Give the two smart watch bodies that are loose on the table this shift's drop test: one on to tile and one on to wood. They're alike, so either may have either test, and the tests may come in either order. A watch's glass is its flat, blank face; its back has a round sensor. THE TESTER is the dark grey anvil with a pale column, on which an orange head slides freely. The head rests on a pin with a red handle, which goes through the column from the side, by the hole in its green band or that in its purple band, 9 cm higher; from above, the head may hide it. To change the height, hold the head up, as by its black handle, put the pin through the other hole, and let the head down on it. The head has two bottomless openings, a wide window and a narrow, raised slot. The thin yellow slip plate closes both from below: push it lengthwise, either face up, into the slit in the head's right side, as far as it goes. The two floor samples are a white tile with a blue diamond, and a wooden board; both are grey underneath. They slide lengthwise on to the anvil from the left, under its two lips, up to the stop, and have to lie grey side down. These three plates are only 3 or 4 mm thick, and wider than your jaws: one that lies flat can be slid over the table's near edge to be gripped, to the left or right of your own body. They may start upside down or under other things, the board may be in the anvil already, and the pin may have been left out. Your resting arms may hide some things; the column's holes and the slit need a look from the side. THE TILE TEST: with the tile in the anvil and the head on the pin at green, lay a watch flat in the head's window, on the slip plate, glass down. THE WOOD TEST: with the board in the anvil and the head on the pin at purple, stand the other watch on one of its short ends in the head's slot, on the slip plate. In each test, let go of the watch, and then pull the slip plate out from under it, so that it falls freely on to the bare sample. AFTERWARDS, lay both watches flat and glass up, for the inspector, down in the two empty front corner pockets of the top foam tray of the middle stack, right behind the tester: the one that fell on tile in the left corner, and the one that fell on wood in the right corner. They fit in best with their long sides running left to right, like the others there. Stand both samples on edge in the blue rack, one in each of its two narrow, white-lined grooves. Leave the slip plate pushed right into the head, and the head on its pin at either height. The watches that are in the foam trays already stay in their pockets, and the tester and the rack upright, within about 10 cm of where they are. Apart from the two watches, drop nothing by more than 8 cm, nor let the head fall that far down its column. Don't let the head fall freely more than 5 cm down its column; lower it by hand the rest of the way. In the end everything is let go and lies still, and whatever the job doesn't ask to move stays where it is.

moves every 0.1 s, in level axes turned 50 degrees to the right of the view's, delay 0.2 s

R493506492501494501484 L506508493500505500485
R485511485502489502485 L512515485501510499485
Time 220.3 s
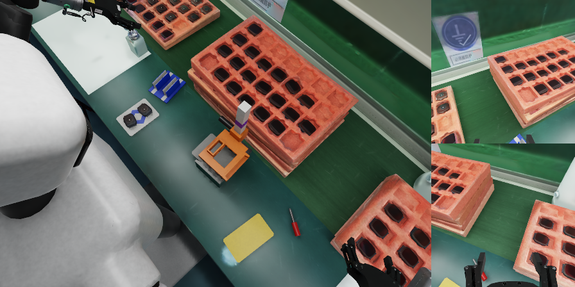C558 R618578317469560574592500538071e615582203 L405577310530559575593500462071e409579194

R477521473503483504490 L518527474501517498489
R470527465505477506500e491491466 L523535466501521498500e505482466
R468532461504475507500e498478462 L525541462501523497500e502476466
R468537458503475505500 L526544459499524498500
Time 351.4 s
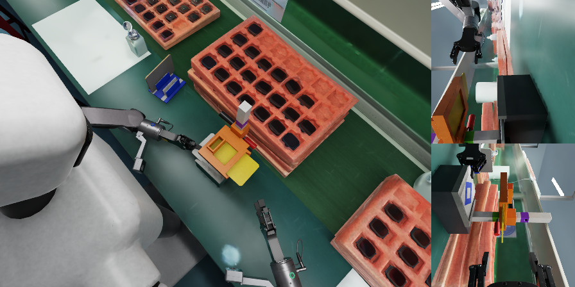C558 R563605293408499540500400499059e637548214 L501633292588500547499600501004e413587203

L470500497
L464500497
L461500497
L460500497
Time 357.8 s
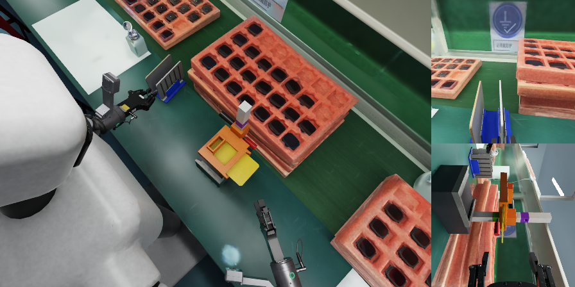C558 R563605293408499540500400499059e637548214 L432626292479536591597501522020e408562177

L509497492500500500540
L518495483500500500540
L521496480499500499529
L518497482499500499510
L511498490
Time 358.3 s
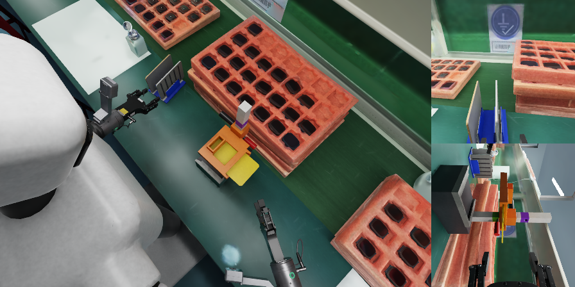C558 R563605293408499540500400499059e637548214 L437624287479535591597501522058e409561175

L504500496
hold
hold
hold
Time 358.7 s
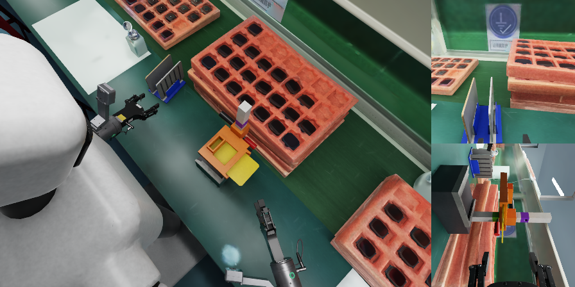C558 R563605293408499540500400499059e637548214 L440624285479536591597501522060e410560173

hold
hold
hold
hold
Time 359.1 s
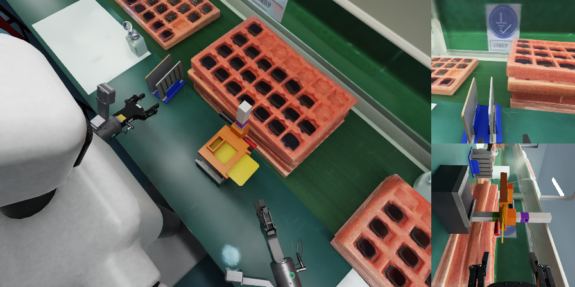C558 R563605293408499540500400499059e637548214 L440624285479536591597501522060e410560173

hold
hold
hold
hold
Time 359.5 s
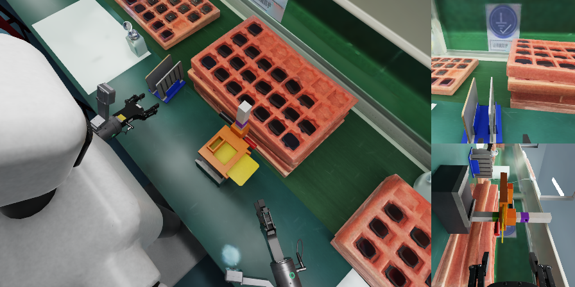C558 R563605293408499540500400499059e637548214 L440624285479536591597501522060e410560173

hold
hold
hold
hold
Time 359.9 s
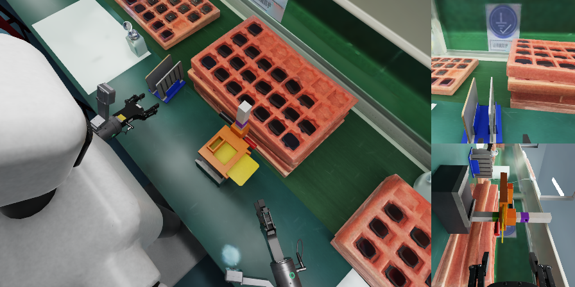C558 R563605293408499540500400499059e637548214 L440624285479536591597501522060e410560173

done
